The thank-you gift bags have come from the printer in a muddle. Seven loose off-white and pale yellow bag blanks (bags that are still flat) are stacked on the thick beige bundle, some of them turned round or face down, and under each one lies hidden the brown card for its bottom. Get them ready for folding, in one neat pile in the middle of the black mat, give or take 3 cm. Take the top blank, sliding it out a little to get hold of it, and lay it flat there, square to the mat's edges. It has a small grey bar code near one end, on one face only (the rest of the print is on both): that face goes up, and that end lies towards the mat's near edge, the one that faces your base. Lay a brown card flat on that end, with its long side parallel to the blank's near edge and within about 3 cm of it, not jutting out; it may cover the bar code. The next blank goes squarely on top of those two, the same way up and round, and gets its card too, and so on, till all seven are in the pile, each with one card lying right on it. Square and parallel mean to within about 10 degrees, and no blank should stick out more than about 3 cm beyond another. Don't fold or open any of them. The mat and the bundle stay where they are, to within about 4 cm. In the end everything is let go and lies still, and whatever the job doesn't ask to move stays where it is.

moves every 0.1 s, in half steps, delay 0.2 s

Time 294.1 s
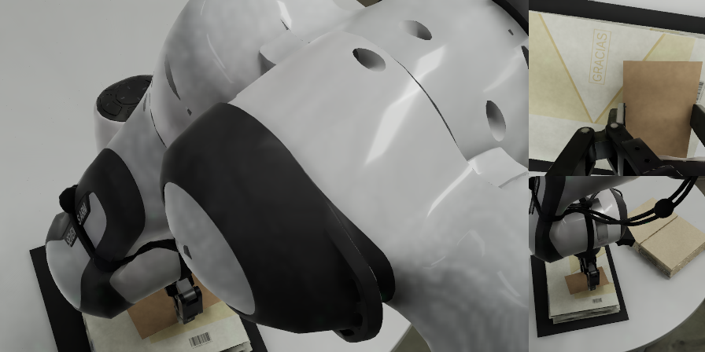C557 R471745358503600491548491413062e513589308

R504534496501518499490
R504530502500512500490
R500516506500510500490
R494504508500508500490
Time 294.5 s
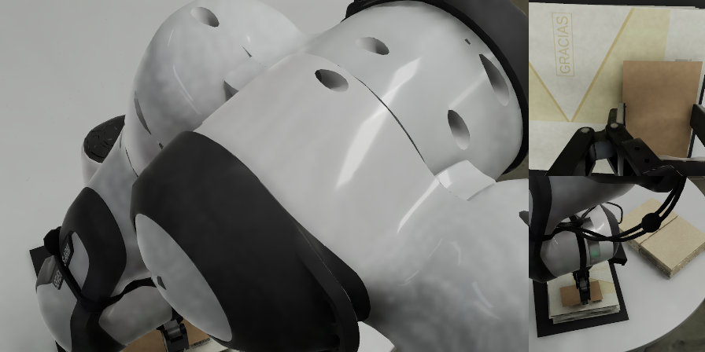C557 R470750352504600491540490409062e510591307

R491496511501508501490
R490494512501508501490
R491494511501508501490
R493496510500508500490
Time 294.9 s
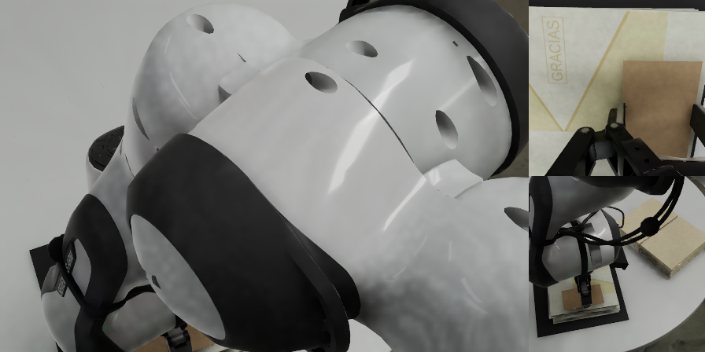C557 R471752351504600491539490409062e509592307

R494496508
R496498504
hold
hold
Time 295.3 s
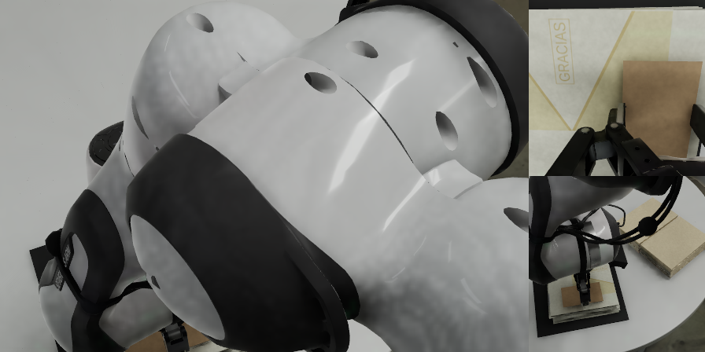C557 R470751353503600492536491407062e509592307

R502502496
hold
hold
R501498501500498500514
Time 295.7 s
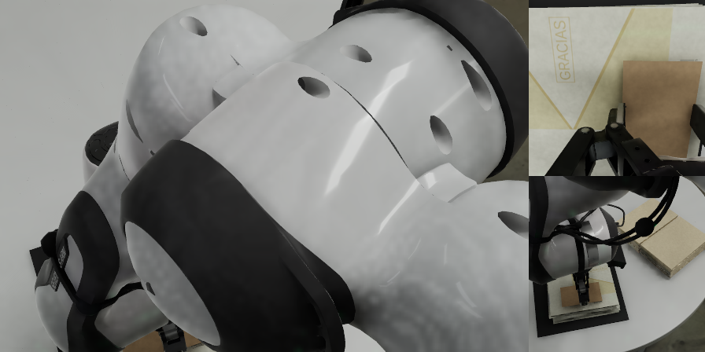C557 R469751352504600491536491407062e509592307

R501498501500498500514
R500476500500498500514
R500454500500498500506
R532404511
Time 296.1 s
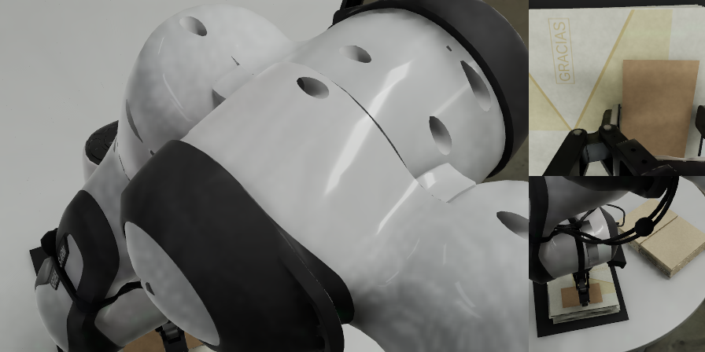C557 R470751353504600491536490407073e509592307

R561358522
R600352552501498501500
R629362572503496503500
R651388614506496503500
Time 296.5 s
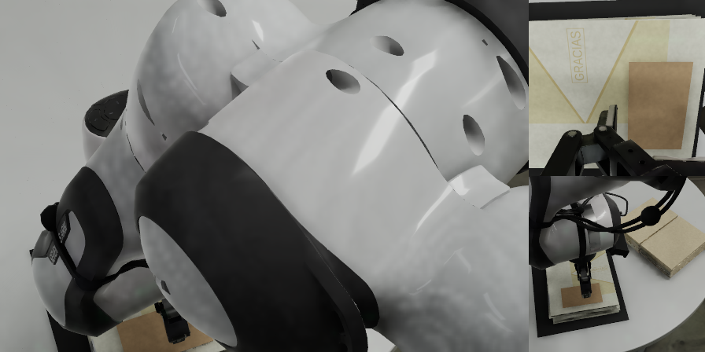C557 R472742357504600491534490407076e513587305

R660412644508494503500
R651434663511494503500
R633448674511492503500
R599464648510492502500
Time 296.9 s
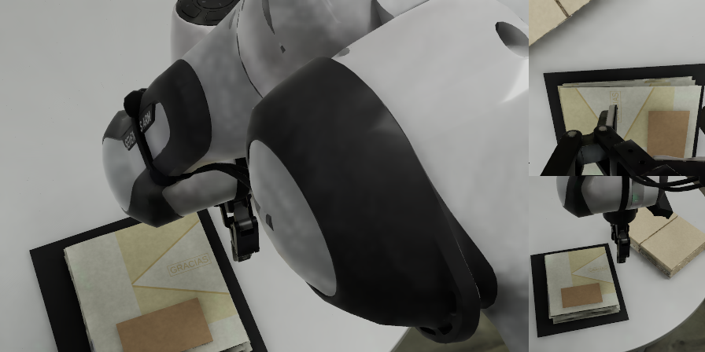C557 R492725376502600494533494406076e526578304

R569480622506492500500
R534498572504492499500
R513508537501492499500
R502510514500492497500
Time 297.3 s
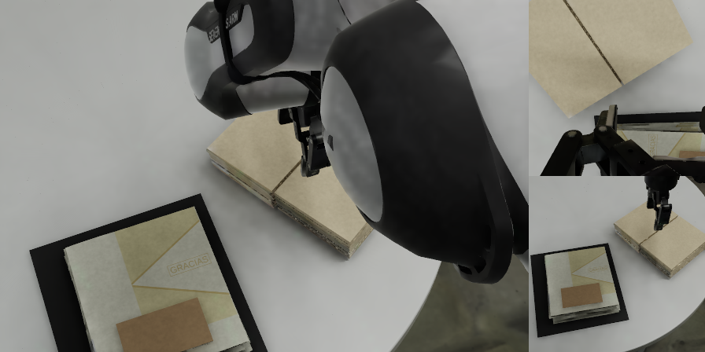C557 R508718398499600499533499406076e533579309

R501508507500492497500
R501504504500492497500
R503502503501492499500
R503500503
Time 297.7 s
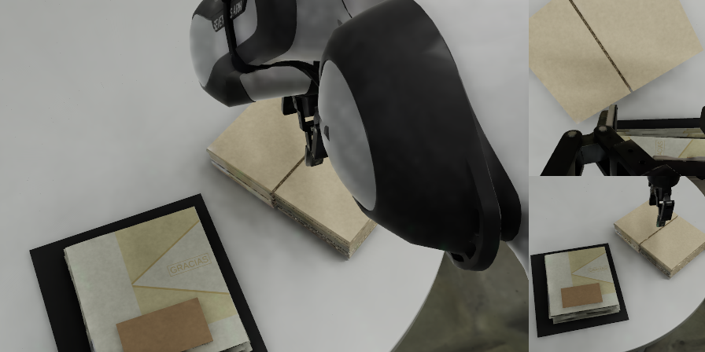C557 R509719400500600499534500406076e533581311

R504500502
R506500503
R504500502
hold
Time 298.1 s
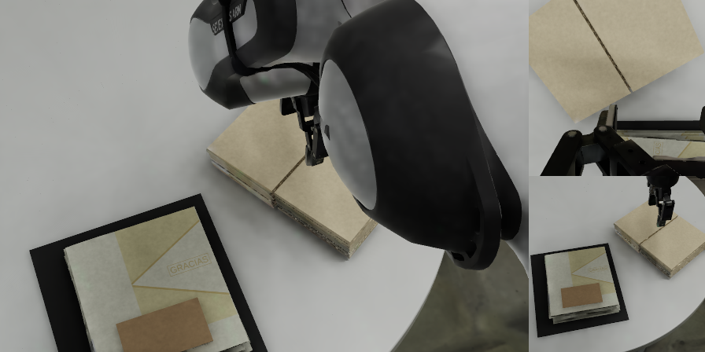C557 R509719401500600500537499407076e533581311

hold
hold
hold
hold
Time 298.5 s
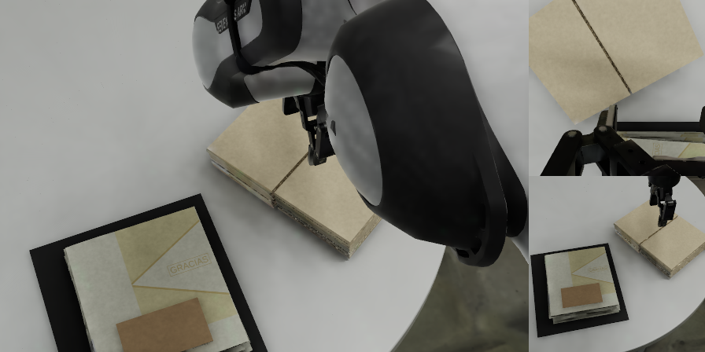C557 R509719401500600499537499407076e534581312

hold
hold
hold
hold
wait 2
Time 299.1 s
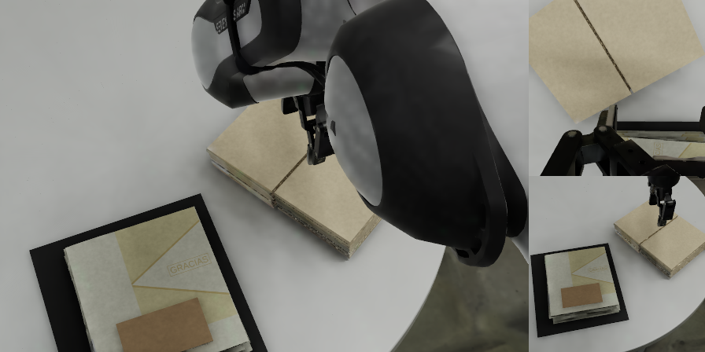C557 R509719401500600500537500407076e534581312

hold
hold
hold
hold
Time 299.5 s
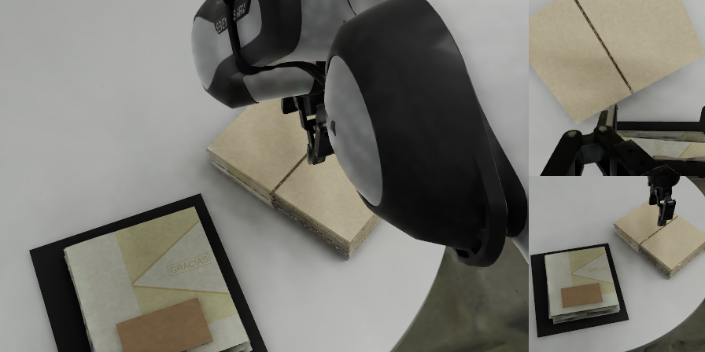C557 R509719401500600500537500407076e534581312

hold
hold
hold
hold
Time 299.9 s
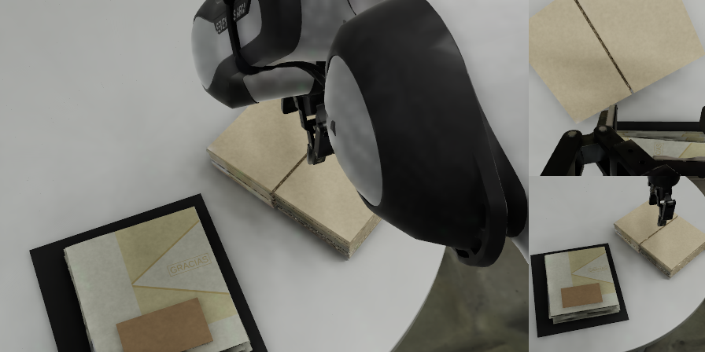C557 R509719401500600500537500407076e534581312

hold
hold
hold
hold
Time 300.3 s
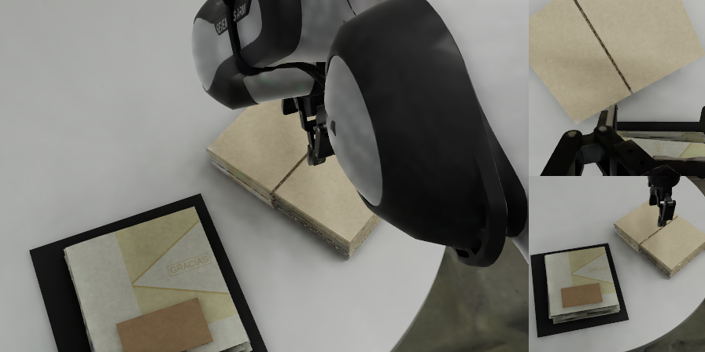C557 R509719401500600500537500407076e534581312

done
